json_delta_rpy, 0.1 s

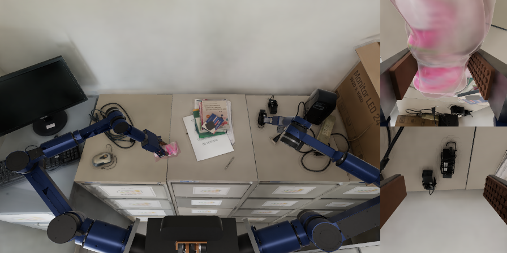R 527 -416 197, 57 -7 -82, 12 99 -1, 74. L 411 132 105, 13 -45 -88, 96 28 -1, 47. Camera -91 -1 1134, 53 1 -85, 1 -100 -1

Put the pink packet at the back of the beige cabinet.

{"right": {"grip": 1.00}, "left": {"position": {"x": 5.6, "y": 3.3, "z": 0.1}, "rotation": {"roll": 0.0, "pitch": -0.3, "yaw": 0.8}, "grip": 0.55}}
